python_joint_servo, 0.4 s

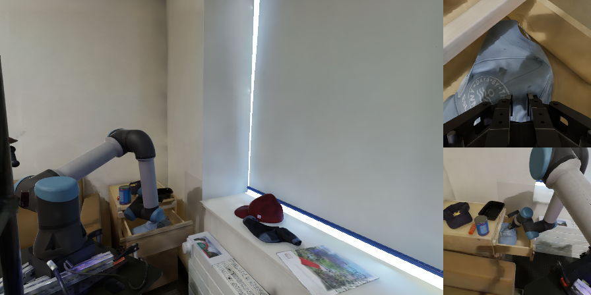R joints -180 -23 107 -203 -83 -13, 644 169 -104, 49 13 -86, 26 -97 0, 16. Camera -388 -806 554, 89 44 -12, 45 -89 2
arm.servo_j([-3.136, -0.408, 1.861, -3.540, -1.442, -0.221])
arm.gripper.move(0.016)

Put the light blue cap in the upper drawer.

arm.servo_j([-3.094, -0.372, 1.791, -3.500, -1.465, -0.186])
arm.gripper.move(0.045)
